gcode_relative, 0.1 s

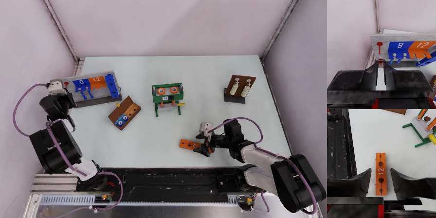R 174 -122 51, 23 88 -42, 97 -25 0, 62. L 382 488 151, 96 19 -20, 20 -98 0, 14. Camera -179 16 960, 51 2 -86, 1 -100 -1

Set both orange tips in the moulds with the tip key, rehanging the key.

T2 G91 G1 X0.0 Y0.0 Z0.0 A0.0 B0.0 C0.0 S0.0
